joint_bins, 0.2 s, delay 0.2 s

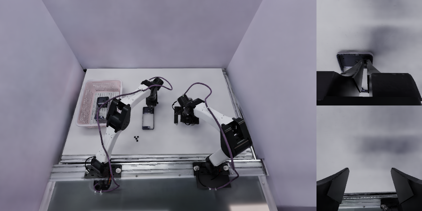R joints 27 90 60 -47 8 31, 259 -175 65, 26 -1 -96, -7 -100 -1, 91. L joints -35 138 120 -60 -9 -34, 407 29 30, 26 1 -97, 0 -100 -1, 9. Camera -158 5 961, 52 -2 -85, -3 -100 1

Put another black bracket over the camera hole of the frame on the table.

128 128 128 128 128 128 255 128 128 129 127 128 128 0
